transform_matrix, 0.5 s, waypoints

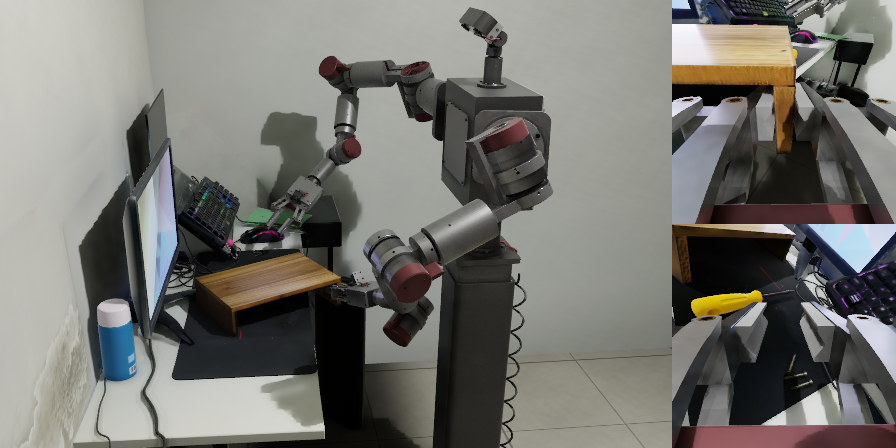R 476 -289 92, 59 69 -42, 80 -43 41, 30. L 337 28 41, 46 -85 -26, -88 -47 0, 13. Camera 520 1773 856, -10 -93 -34, -99 11 0
right matrix: -0.101 0.803 0.587 0.476 0.579 -0.432 0.691 -0.289 0.809 0.409 -0.422 0.092; gripper: 0.030
left matrix: 0.122 -0.881 0.458 0.337 -0.224 -0.474 -0.851 0.028 0.967 0.001 -0.256 0.041; gripper: 0.013

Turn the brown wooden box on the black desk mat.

right matrix: -0.640 0.614 0.462 0.452 0.553 -0.049 0.831 -0.241 0.533 0.788 -0.308 0.099
left matrix: 0.121 -0.881 0.458 0.337 -0.225 -0.473 -0.852 0.028 0.967 0.000 -0.256 0.041; gripper: 0.000
